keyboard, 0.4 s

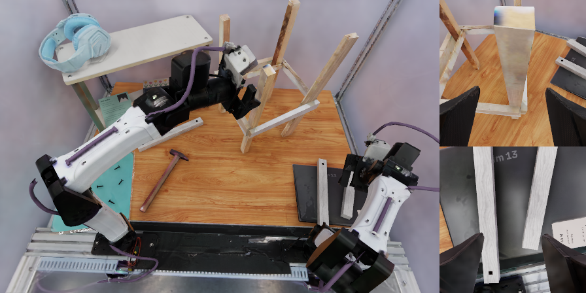R 450 698 343, 15 83 54, 96 0 -28, 69. L 89 430 469, 85 16 50, 48 16 -86, 70. Camera 846, 2 82 57, 100 -3 0

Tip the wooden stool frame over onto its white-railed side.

R> x1 L> d22 r3 w8 x1
